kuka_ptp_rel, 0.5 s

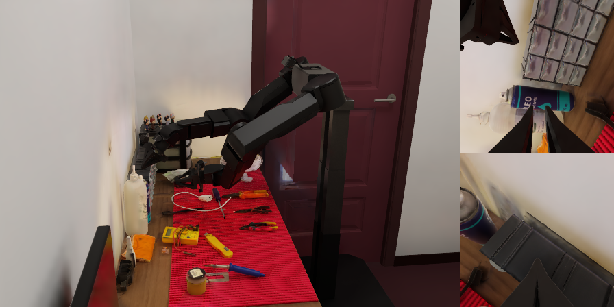R joints -57 -8 33 -37 -12 10 44, 691 50 183, 65 31 -70, 58 -80 18, 0. L joints 67 -22 -132 79 8 59 -47, 553 115 140, 98 -11 -17, -19 -23 -95, 13. Camera 514 1786 862, -9 -93 -34, -99 10 0

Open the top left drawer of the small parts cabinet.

R: PTP_REL {A1 -0.37, A2 0.79, A3 3.22, A4 -0.27, A5 -3.56, A6 -1.41, A7 -0.16}
L: PTP_REL {A1 -2.86, A2 7.74, A3 3.90, A4 -19.22, A5 -7.04, A6 -9.09, A7 -3.82}
L: GRIP(13.9)
